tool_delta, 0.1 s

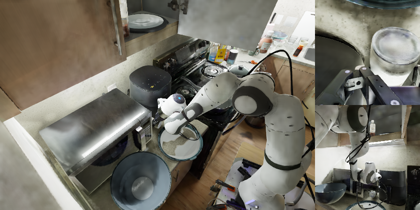R -32 868 710, -42 87 24, -49 0 -87, 55. Camera 930, 0 70 71, 100 0 0

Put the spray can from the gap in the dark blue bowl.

R498499498500499500460
